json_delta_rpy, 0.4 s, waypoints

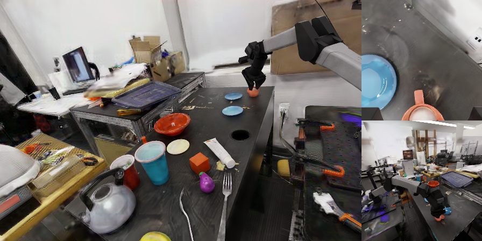R 437 -422 39, 39 -38 -84, -70 -72 0, 33. Camera 229 544 439, 55 -69 -47, -83 -51 -22

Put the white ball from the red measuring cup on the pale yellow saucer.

{"arm": {"position": {"x": -1.8, "y": 2.3, "z": 40.6}, "rotation": {"roll": -1.8, "pitch": -1.9, "yaw": 0.0}, "grip": 0.30}}
